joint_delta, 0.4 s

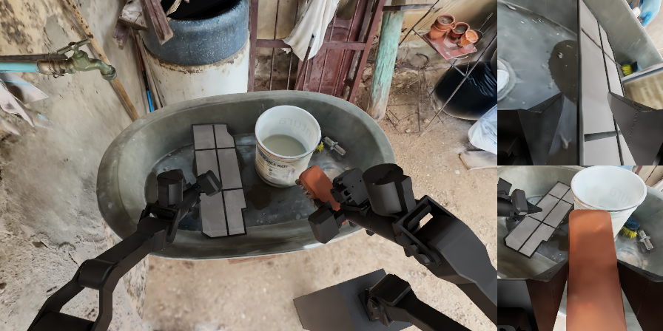R joints 19 47 51 -48 1 1, 241 -233 215, 68 20 -70, 29 -96 0, 50. L joints -30 116 62 19 8 -42, 443 29 53, 64 -52 -57, -11 -79 60, 56. Camera 74 3 767, 47 -15 -87, -30 -95 0

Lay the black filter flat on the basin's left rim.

R500500500500500500466 L497504498512499492463
